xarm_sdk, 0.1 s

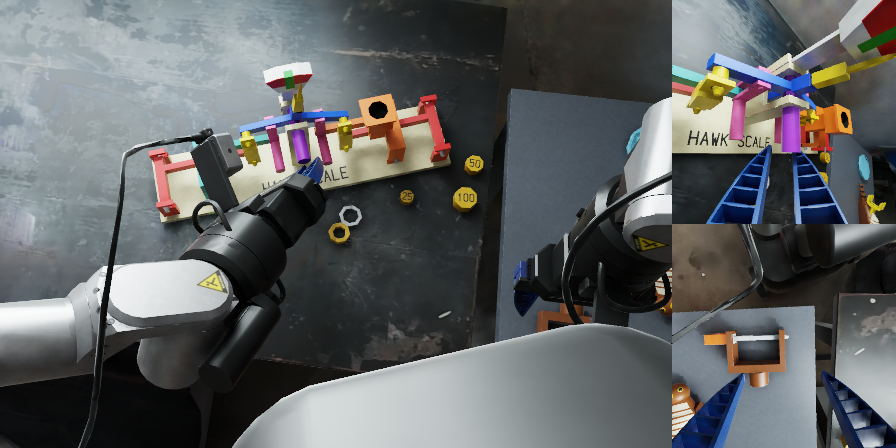R 196 -273 84, -20 8 -98, 37 93 0, 77. L 422 -31 95, 64 -54 -54, 0 -71 71, 20. Camera 126 7 869, 28 -7 -96, -23 -97 0
right.set_servo_cartesian([195.9, -273.1, 83.9, 179.9, -12.6, 158.6])
right.set_gripper_position(644)
left.set_servo_cartesian([421.7, -30.9, 95.1, 127.4, -26.8, 30.6])
left.set_gripper_position(169)

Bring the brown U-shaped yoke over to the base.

right.set_servo_cartesian([193.1, -271.2, 73.0, 179.8, -12.7, 158.6])
right.set_gripper_position(300)
left.set_servo_cartesian([421.8, -31.0, 95.3, 127.4, -26.7, 30.7])
left.set_gripper_position(166)
